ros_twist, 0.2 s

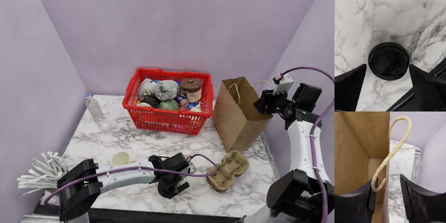R 485 -422 299, 90 20 -39, 24 -97 6, 45. L 192 -25 36, 17 -30 -94, -87 -50 0, 86. Camera -42 -24 833, 64 3 -76, 5 -100 1

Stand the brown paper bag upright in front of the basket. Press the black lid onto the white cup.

right_twist: {linear: {x: -0.001, y: 0.001, z: -0.007}, angular: {x: 0.02, y: 0.05, z: 0.02}}
right_gripper: {position: 0.045}
left_twist: {linear: {x: -0.002, y: 0.000, z: -0.005}, angular: {x: 0.00, y: 0.00, z: 0.00}}
left_gripper: {position: 0.086}
